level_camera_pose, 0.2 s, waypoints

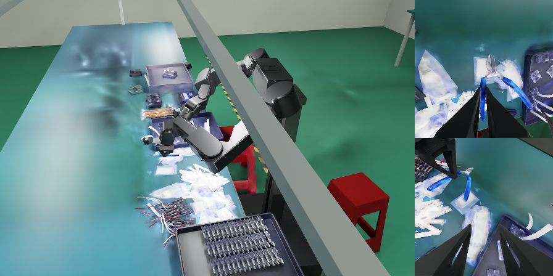R -169 906 1375, -58 67 -46, -72 -15 68, 48. L -205 927 1213, -19 97 18, -9 -20 98, 10. Camera 1048, 0 56 83, 100 0 0
R458727594442567454428485568048 L449732553481597518491480598010

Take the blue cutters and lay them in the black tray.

R459722581441567455429483568047 L448729554479596518492479598000
